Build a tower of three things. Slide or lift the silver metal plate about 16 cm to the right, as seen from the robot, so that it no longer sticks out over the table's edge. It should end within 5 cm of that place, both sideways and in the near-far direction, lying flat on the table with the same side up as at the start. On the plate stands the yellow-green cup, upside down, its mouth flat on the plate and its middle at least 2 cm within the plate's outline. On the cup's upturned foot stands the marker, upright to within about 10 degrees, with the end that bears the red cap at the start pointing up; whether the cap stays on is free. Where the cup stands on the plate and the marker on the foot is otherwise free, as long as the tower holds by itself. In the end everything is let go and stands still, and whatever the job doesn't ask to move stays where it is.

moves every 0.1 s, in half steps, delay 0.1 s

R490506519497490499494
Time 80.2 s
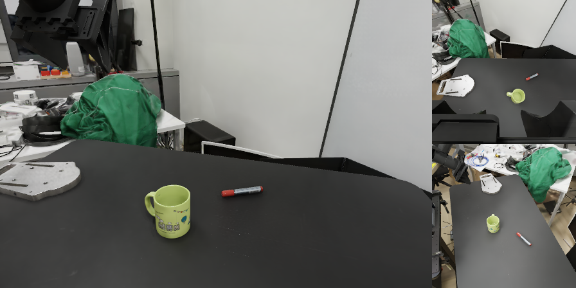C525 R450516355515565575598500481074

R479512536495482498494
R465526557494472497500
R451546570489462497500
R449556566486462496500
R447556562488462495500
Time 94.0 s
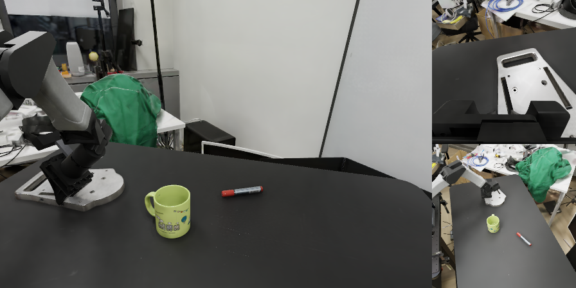C525 R401610390428568512527511596032

R523486533514504492500
R520468532515504494500
R516448530513502495500
R511420528512500498500
R501402522512498501500
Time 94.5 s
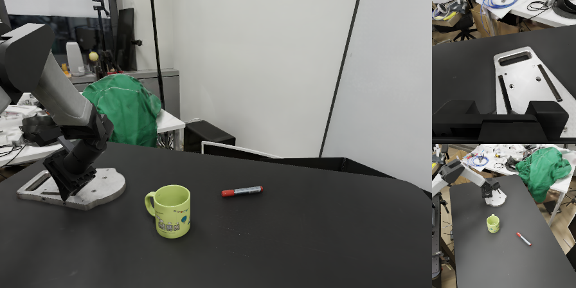C525 R406607392432572517531507595031

R484424509506494503500
R466462487497490506500
R458502468487488509500
R458522459482488509500
R456522460482488509500
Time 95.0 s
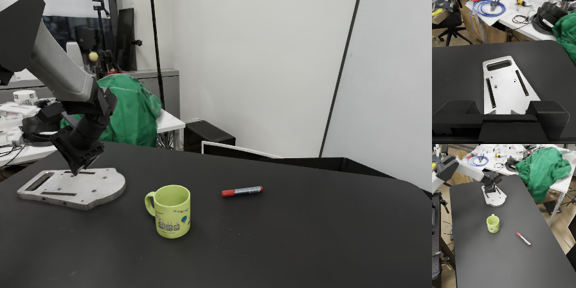C525 R410593400436572528535495593031

R456522460482486509500
R461522462482488509500
R465522464485490510500
R475524470486492508500
R489526476488496504500
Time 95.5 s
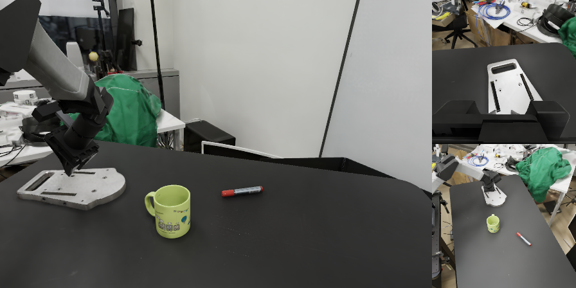C525 R406593398433571523531499595031

R499518485492498502500
R503506496
R503494505
R505494509
R505494509
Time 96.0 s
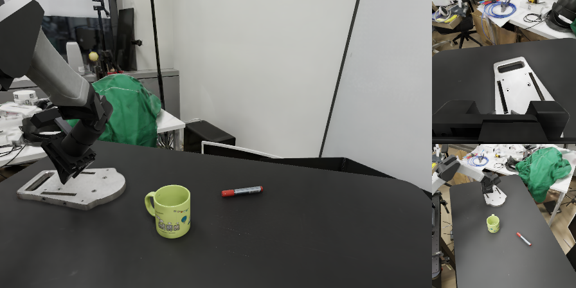C525 R405596394432571518530505595031

R502494508
R501496506
R501496506
R503496505
R502496504
R502498504
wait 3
R505494497492510498530
R511490492484520495530
R519492485473532492517
R525490482465540489500
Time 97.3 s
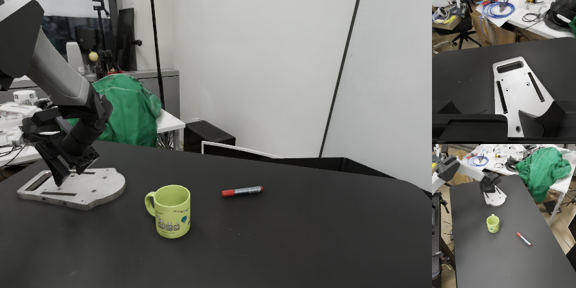C525 R405596394432571518532507594063

R527490479459546488500
R530488475457548487500
R530492472457550487500
R532494467455552488500
R531496465456554485500
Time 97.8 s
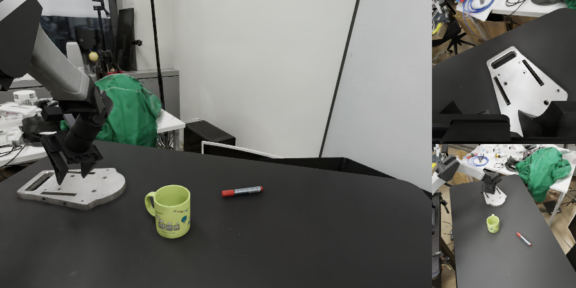C525 R408596392441578518553522582062

R532496467456556485500
R533494469457556484500
R532494471458556486500
R534496470460558485500
R533498469459558483500
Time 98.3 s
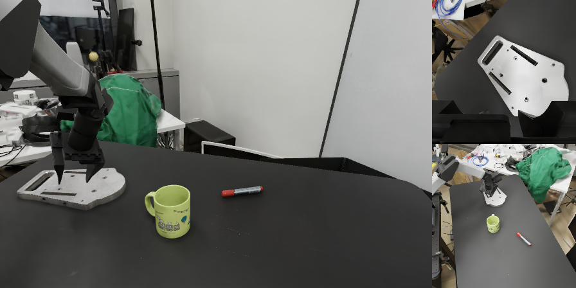C525 R412595389451586516575532558062

R532500467459560483500
R530500468461560482500
R529502469461560482500
R530504468461560482500
R530504470463562481500
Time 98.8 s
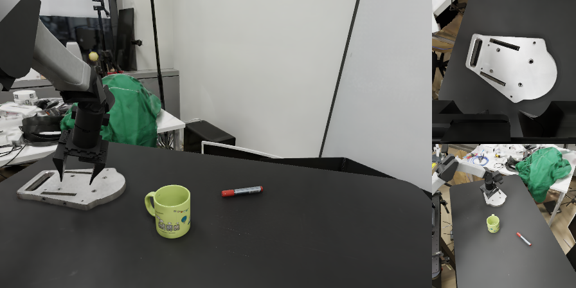C525 R415593387463592514591532527062

R530510468463562481500
R529514466463562481500
R529516466464562481500
R529514469466562480500
R530512470468562479500
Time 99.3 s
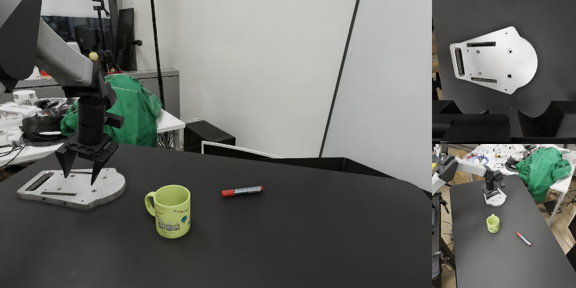C525 R418591385475596510596526492062

R530510475470564478500
R531510474472564477500
R532510476472564477500
R532510476473564476500
R533510477475564475500
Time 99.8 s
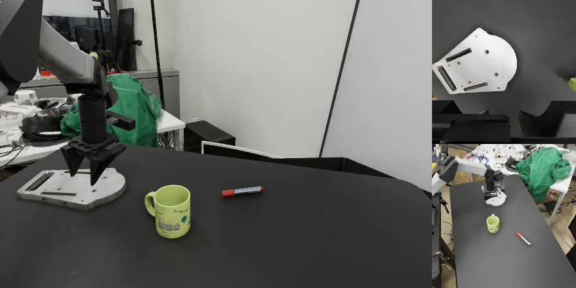C525 R422590384488599505590513459062

R534510475475564475500
R535510477477564474500
R536512478479564473500
R539510479480564472500
R540510481482562471500
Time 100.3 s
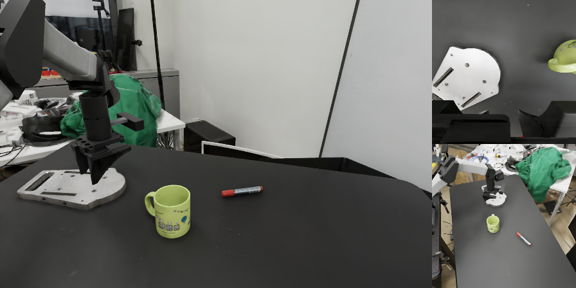C525 R426589384502600499572498431062

R542508482487562471500
R542508482487562471500
R544508481487562468500
R546506484489562467500
R547506486491562466500
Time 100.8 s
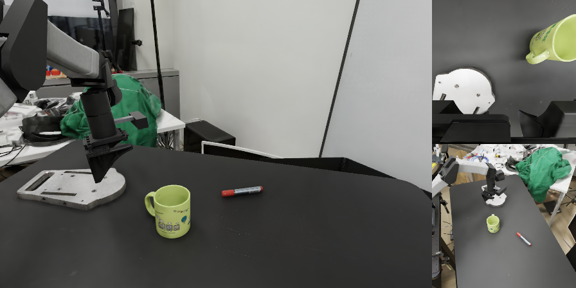C525 R431587385515599494545487411062

R550506482493562465500
R551506481494560464500
R553506480495560466500
R556504486499558464500
R559502487501558463500
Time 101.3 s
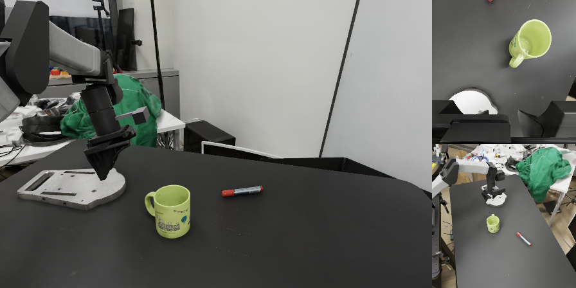C525 R437586386529595488512484402062

R558502485501556463500
R554502482500550466500
R548504483500542470500
R542504482497536474500
R541506483499532478500
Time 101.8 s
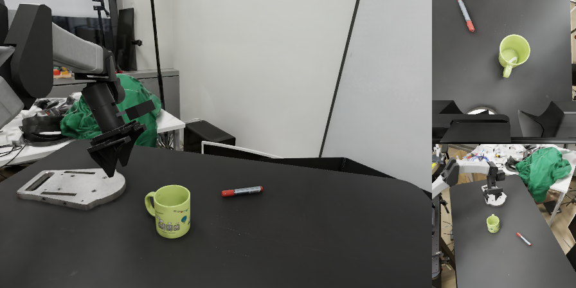C525 R444584387540590483483489402062

R538506482499528478500
R537506480498526480500
R537506480498526480500
R530508479496520484500
R524508480493514488500
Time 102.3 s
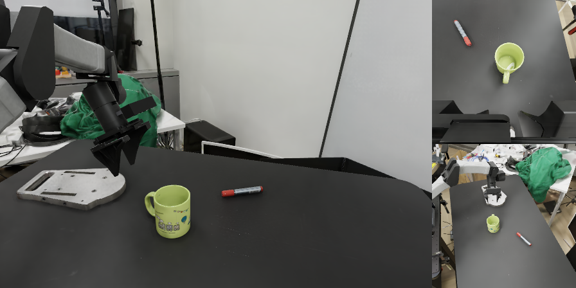C525 R448583387546587481469495405062

R518510483493510492500
R516510483493508492500
R516512483494508494500
R515512481493506495500
R513512482493506495500
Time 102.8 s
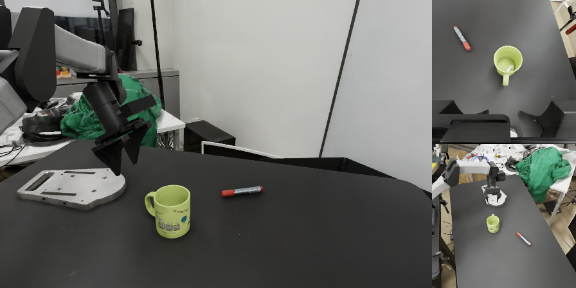C525 R449582387548586480466497406062

R509512484492504498500
R503510489495502498500
R500504496
hold
R499496503
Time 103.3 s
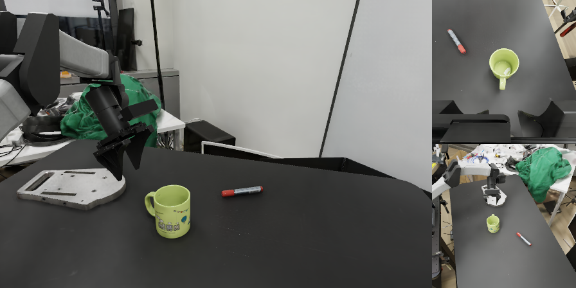C525 R451585384549584475463493407062

R497496504
R498496501
R497496504
R499496503
R497496504
R497496504
R497496504
R499496503
R499496503
R498496505
R499494507
R499492507
R499492507
R505494509505504497500
R511494508508508493500
R517494507508512489500
R519494506508512489500
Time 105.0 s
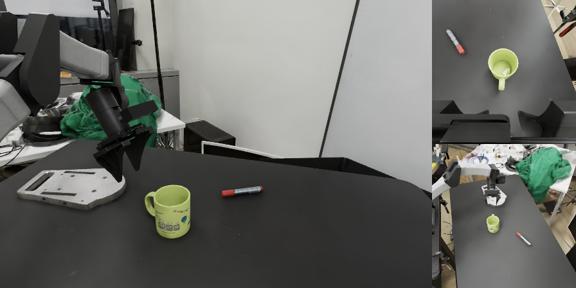C525 R451585384549583474462494408062

R515494503507510492500
R513494502503506494500
R510496501503506496500
R510494501503504496500
R508494502
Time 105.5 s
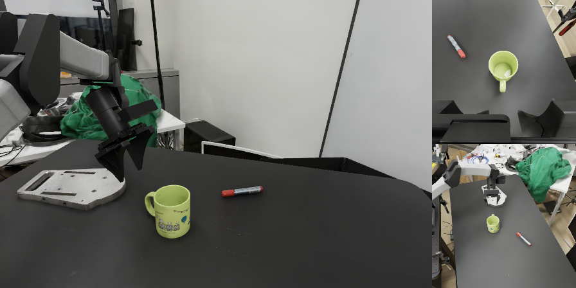C525 R452585384551582474459497409062

R508494502
R507496501
R505496502
R504496500
R503496501
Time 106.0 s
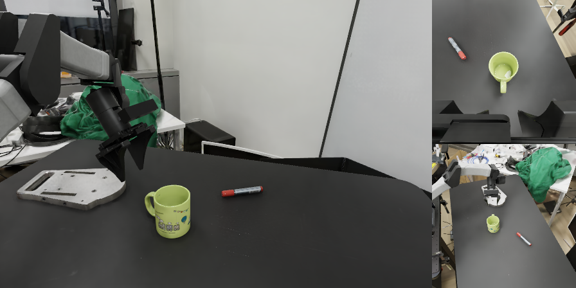C525 R453585384551582474458498409062

hold
R498496501
hold
hold
hold
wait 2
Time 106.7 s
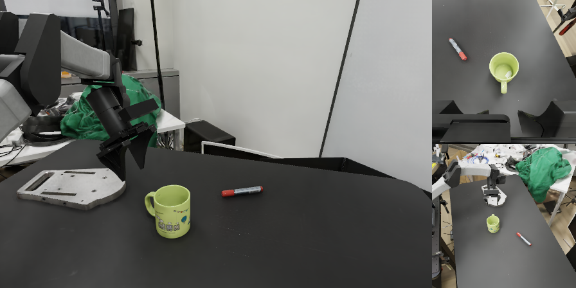C525 R453585385552582475458499409062

hold
R512526493
R525552487
R525552487
R530560493
R529556503504496500500
R524560503504494500500
R519552501503494501500
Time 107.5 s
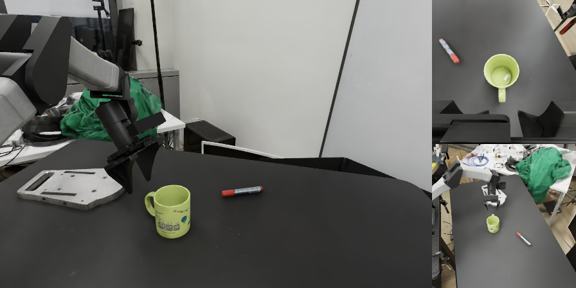C525 R458592381551581472455497411062

R515546503503494501500
R514544501503494501500
R513546495500494500500
R511546492498494501500
R512540493
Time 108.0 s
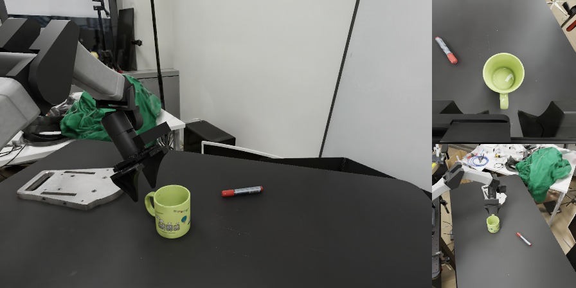C525 R461597381551582474456499410062

R509536495
R510538493
R509540491496494502500
R509542486496494500500
R506538486494496501500
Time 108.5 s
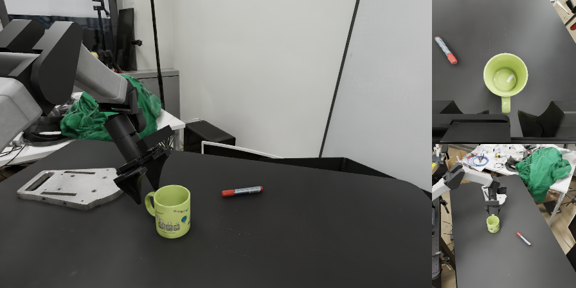C525 R462599382551582475456500410062

R504536486494496501500
R502532487496496502500
R501532488496496502500
R502532487494496501500
R501528490494496501500
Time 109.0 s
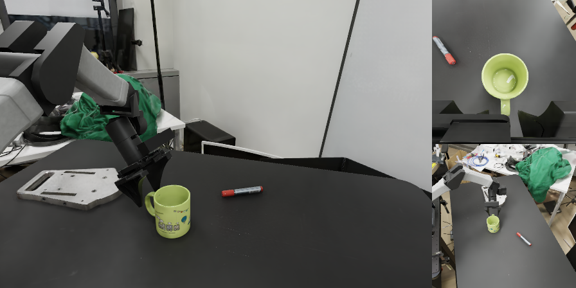C525 R463601381551582475456500410062

R500526491496496502500
R500524491
R499522489
R499514494
R498510496
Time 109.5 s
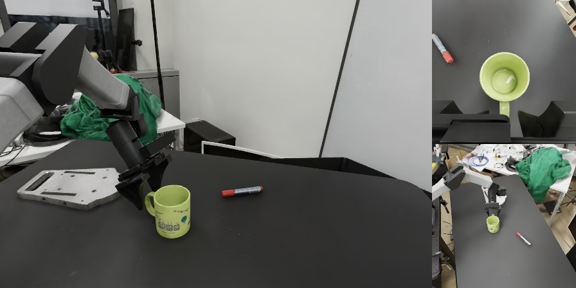C525 R463602380551582476458500409062

R500510496
R499508494
R500506496
hold
hold
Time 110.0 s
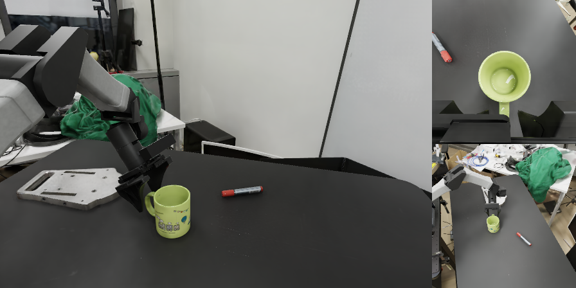C525 R463604380551582475458499409062

hold
R499500498500500500460
R499500498500500500460
R499500498500500500460
R498498501500500500474
R498498501500500500486
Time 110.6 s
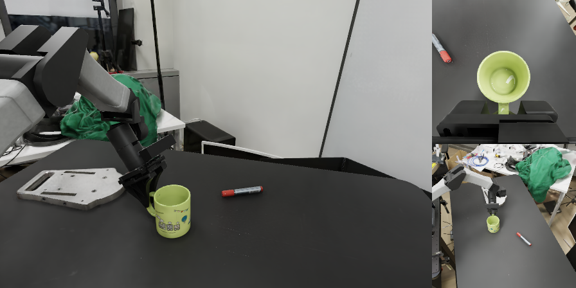C525 R463604380551582475458499409014

R498498501500500500487
R499498503500500500487
R499472503
R499446503
R502424483494500510490
R505404463489500522490
R505392438483498536490
R506384422479498545490
R499388414479496550490
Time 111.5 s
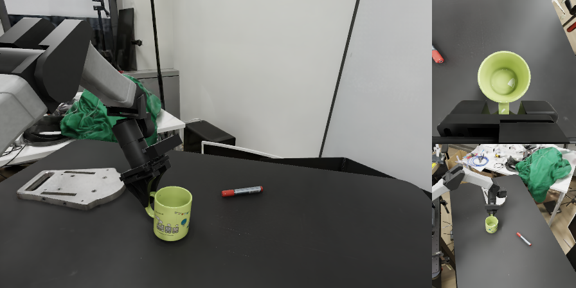C525 R464600375541586470457489410014

R488396415482492551490
R478402417486490553490
R469406421487490557490
R468406429493492558490
R468406433498494560490
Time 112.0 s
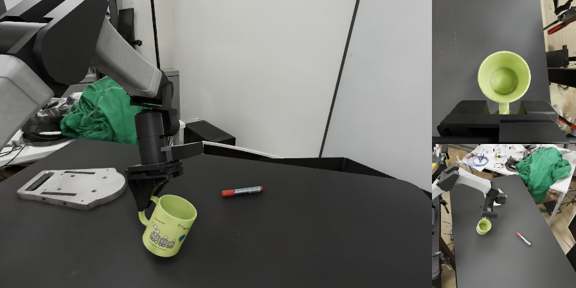C525 R465592360513591461465468412014

R466406437503494560490
R461404441505496561490
R459404449512496560490
R457406455514498560490
R459406461519500560490
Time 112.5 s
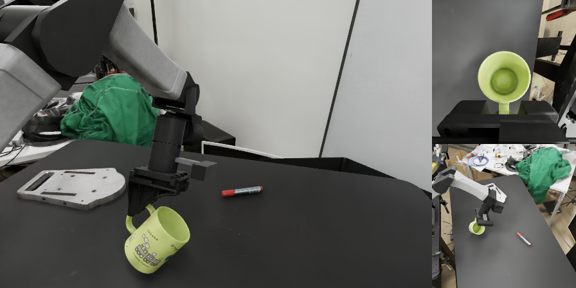C525 R462586350482591462478459412014

R461406466521502559490
R462408473527504558490
R465408478529504557490
R466410484533506557490
R470412491537508555490
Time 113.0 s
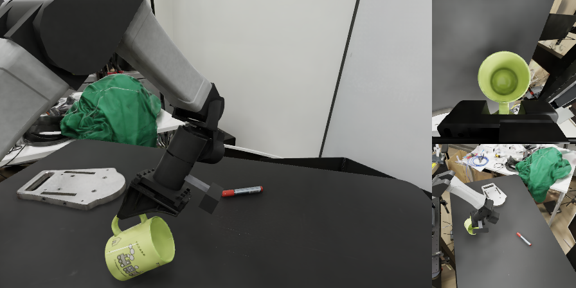C525 R460581344453584474487465407014

R473418496539512552490
R477422499541514551490
R484432504544518549490
R490442510547520545490
R494470514545520542490
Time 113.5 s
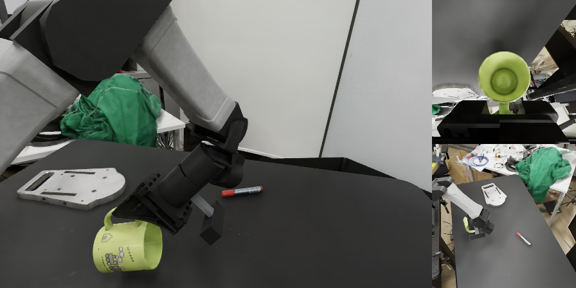C525 R459577341431572496488482402014

R496496518540520535490
R493502520530514527490
R492504518521510518490
R492496518514508513490
R494494519511508512490
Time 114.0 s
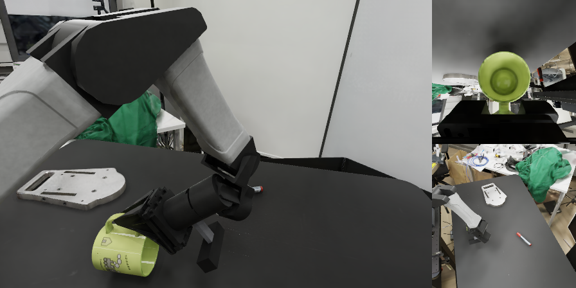C525 R460581341422562511483497401014

R492496515507508512490
R493490513507508512490
R494486514506508511490
R494486514506508511490
R494482514504508512490
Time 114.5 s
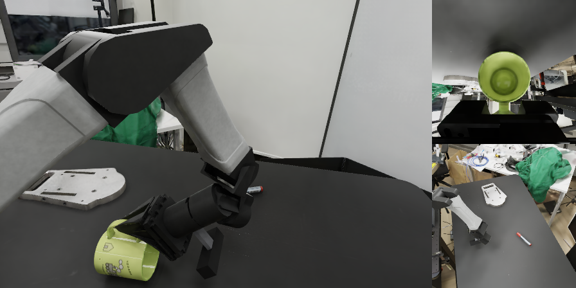C525 R460585341422561513483499401014

R493486513504508512490
R495488512504508512490
R495490512503506510490
R497494511503506510490
R497494511504504507514
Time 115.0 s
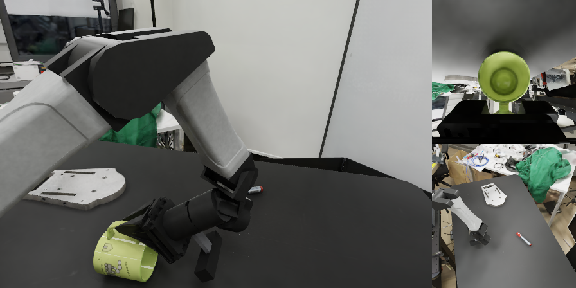C525 R459586342421559514481499402014

R499492510503504505513
R500492509502502504512
R500492509
R500492509
R500492509
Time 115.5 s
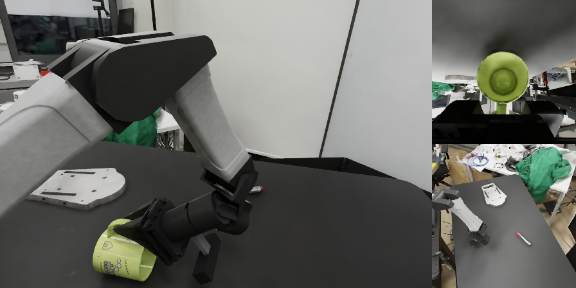C525 R459586342420558515481499402024

R502492508
R501492506
R499492503
R497494499
R499494498
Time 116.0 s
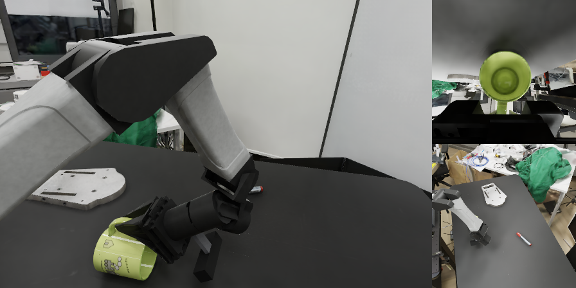C525 R459586343420557517479500402024

R499496498
hold
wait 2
R500506504499500485500
R498514508495498469500
R501516506492500456500
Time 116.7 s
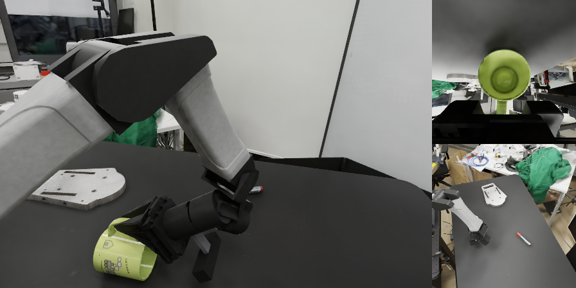C525 R458586343420557516479499402024

R509514509492498443500
R521514514494500438500
R530520513494502435500
R529524512493504436500
R530526509490504435500
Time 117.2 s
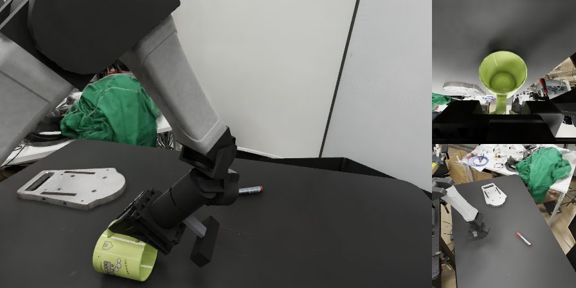C525 R457586342436576510482498402024

R530522509492504434500
R533518511492506434500
R536512512494506435500
R539510513494508435500
R539508513494508435500
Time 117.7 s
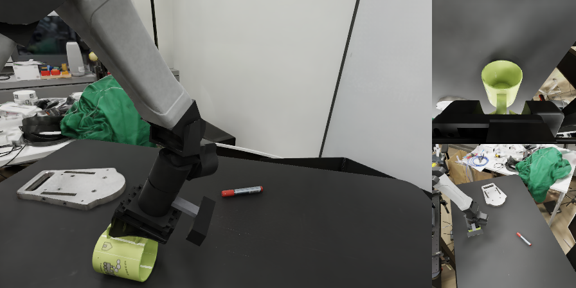C525 R457589342463593503484496401024

R538506511494508435500
R538504511496508434500
R540502510497508436500
R541500512499510435500
R541498512499510435500
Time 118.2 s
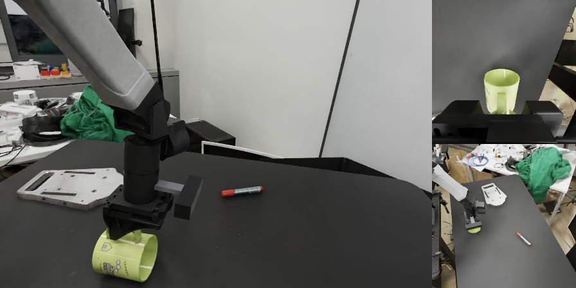C525 R458591341493600495485494401024

R539494513501510434500
R539492513502510436500
R541488512502510436500
R542486514504510436500
R539482513504510436500
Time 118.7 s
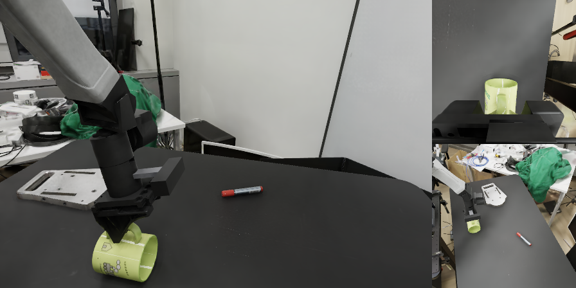C525 R459592340524596488485492402024

R538480511506510435500
R536478512506510435500
R534480509504508436500
R532482505503508437500
R531486499499508439500
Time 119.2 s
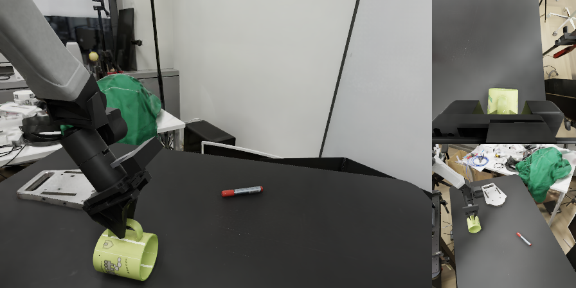C525 R462590342555583487484495401024

R529490496497508440500
R529484498497508440500
R526480502502508453500
R522480504507506467500
R520482503509506479500
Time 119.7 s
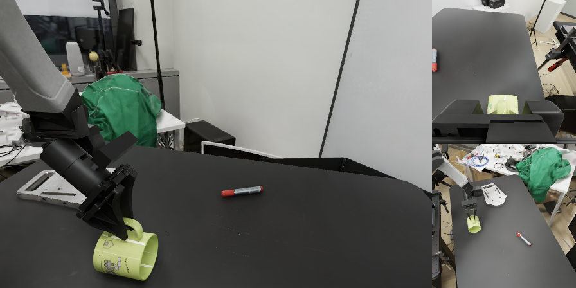C525 R464590342575563482482494402024

R515486503508504485500
R512490505506504490500
R511490503506502490500
R507492505505502493500
R505496504
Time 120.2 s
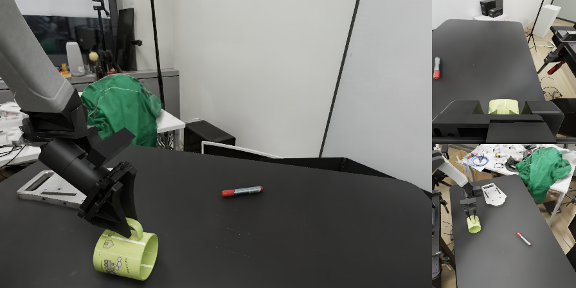C525 R466589342579559482480498402024

hold
hold
hold
hold
R498500501500500500475
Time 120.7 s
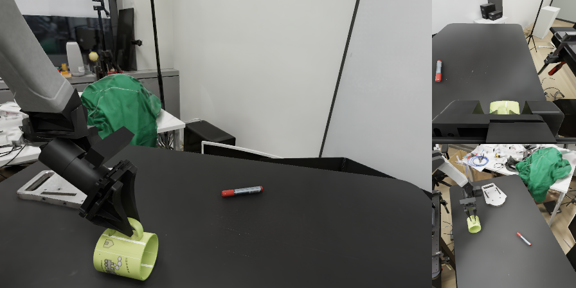C525 R466588342580557482479499402024

R498500501500500500475
R498500501498500501486
R498502501498498501486
R498500501498498501486
R497474499
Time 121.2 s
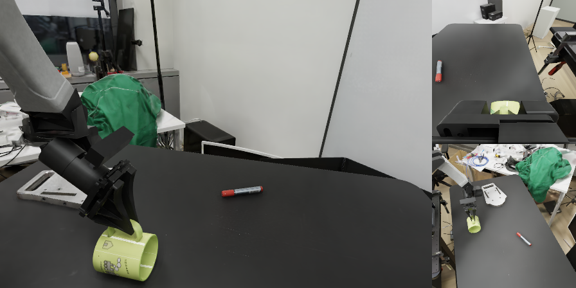C525 R466588342580557482479499402014

R497450499
R491434512500502513490
R484420529505506522490
R475424550510510535490
R466438555510510544490
R461460546507510551490
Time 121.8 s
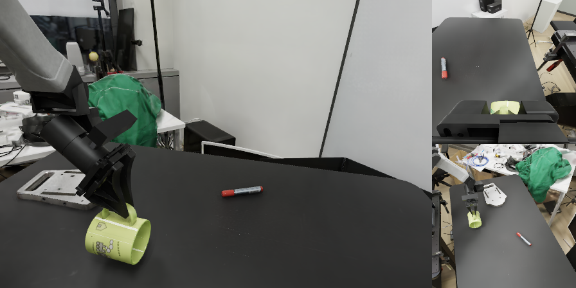C525 R462581348573566482477499403014

R455474535503510555490
R449484536502508558490
R445494541503506560490
R442504545505506561490
R440508548506504562490
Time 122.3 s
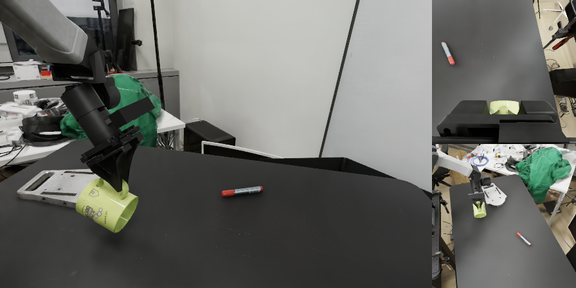C525 R455577360549586484471498404014

R438506554508504561490
R437504561511502562490
R438500565515502562490
R437500568516502564490
R438498570519500565490
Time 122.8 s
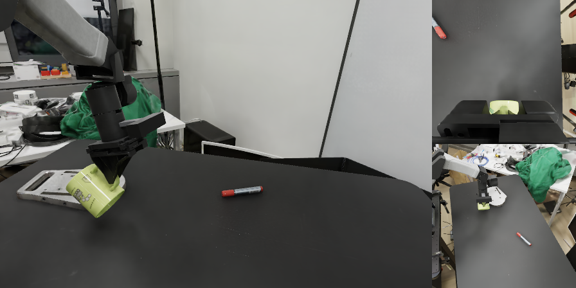C525 R446581372520597487469494405014

R438498574522500566490
R439498576524500566490
R441496580527500567490
R443496583529498566490
R445494588533498566490
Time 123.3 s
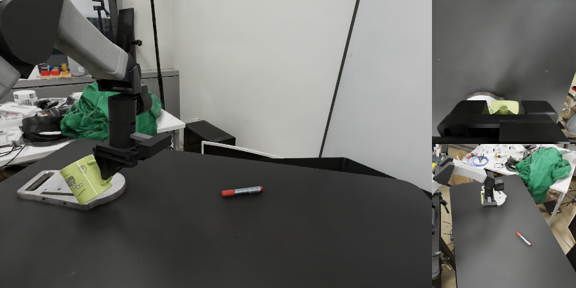C525 R437586382488599493468489406014

R449496591538498566490
R451498590541498567490
R456506583541498564490
R463506575540498558490
R471492561536498546490
